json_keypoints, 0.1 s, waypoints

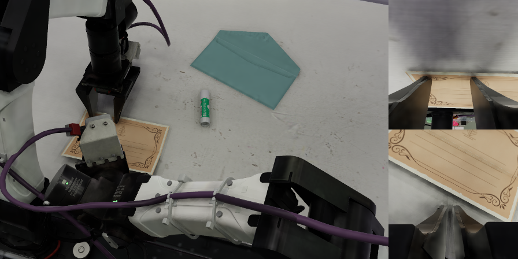R 140 213 26, 71 39 -59, 50 -87 3, 5. L 277 285 14, -21 1 -98, 5 -100 -2, 46. Camera -120 -10 702, 50 13 -86, 26 -97 0
{"right": {"points": [54.6, 165.6, 96.6, 133.5, 223.6, 26.0, 146.1, 201.7, 26.7]}, "left": {"points": [301.5, 283.8, 131.3, 278.3, 251.8, 13.4, 275.1, 317.6, 14.5]}}

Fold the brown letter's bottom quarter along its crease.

{"right": {"points": [56.0, 164.6, 89.1, 134.9, 225.0, 20.7, 147.5, 203.7, 20.9]}, "left": {"points": [299.8, 285.1, 125.6, 277.6, 253.9, 7.2, 274.9, 319.4, 8.7]}}
